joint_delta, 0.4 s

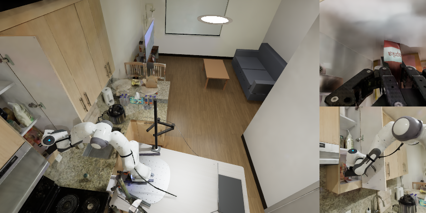R joints 10 17 -4 -101 -51 156 69, 790 55 688, 72 -27 -64, 35 94 0, 17. Camera -386 570 1858, 17 -70 -69, -97 -23 0

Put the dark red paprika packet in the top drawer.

R508501492499499502504483
